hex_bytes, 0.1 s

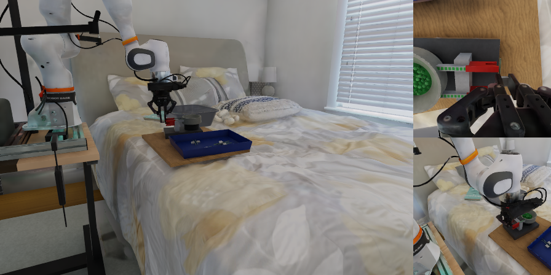R -200 236 1221, 2 100 1, -97 2 -22, 15. Camera 344, 0 25 97, 100 0 0

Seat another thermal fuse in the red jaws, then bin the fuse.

7FF7D97FF800800800FFA
